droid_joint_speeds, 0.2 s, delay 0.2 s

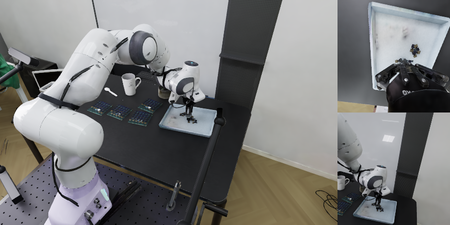R joints -3 57 -11 -90 18 147 55, 662 -153 24, 1 0 -100, 98 19 1, 9. Camera -285 -437 862, 71 31 -63, 39 -92 -1

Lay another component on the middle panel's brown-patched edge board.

[0.00, 0.00, 0.01, 0.01, -0.01, 0.00, 0.01, 1.00]
